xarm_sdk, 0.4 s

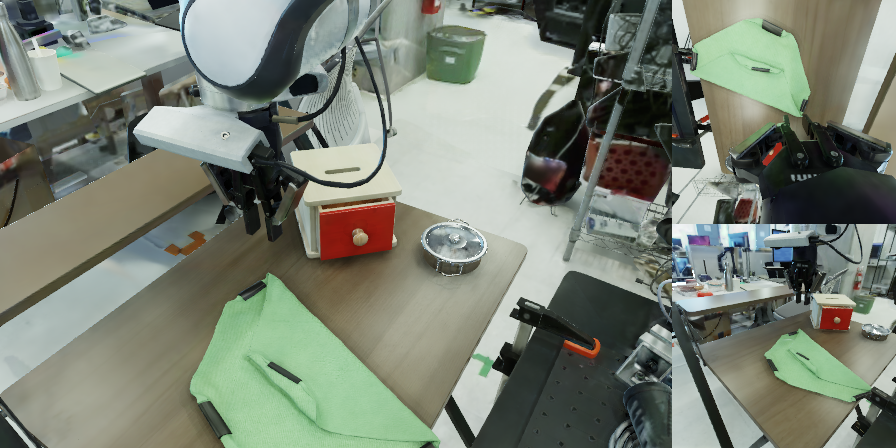R 646 57 143, -4 -2 -100, 98 17 -5, 29. Camera 255 402 528, 50 -63 -60, -78 -62 0
arm.set_servo_cartesian([646.4, 56.8, 142.7, -177.3, 0.6, 100.0])
arm.set_gripper_position(280)

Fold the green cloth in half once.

arm.set_servo_cartesian([677.5, 64.6, 101.9, -179.0, 0.4, 90.2])
arm.set_gripper_position(277)
